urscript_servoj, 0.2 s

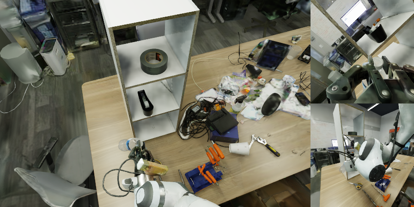R joints 2 1 29 -144 -130 123 14, 579 193 390, 98 -16 -14, -22 -73 -65, 25. Camera 201 223 1264, 55 -15 -82, -28 -96 -1
servoj([0.0397, 0.0129, 0.5074, -2.5146, -2.2696, 2.1508, 0.2502])
rq_move(182)

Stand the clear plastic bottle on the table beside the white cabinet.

servoj([0.0567, 0.1327, 0.5149, -2.4008, -2.2567, 2.2038, 0.0624])
rq_move(255)
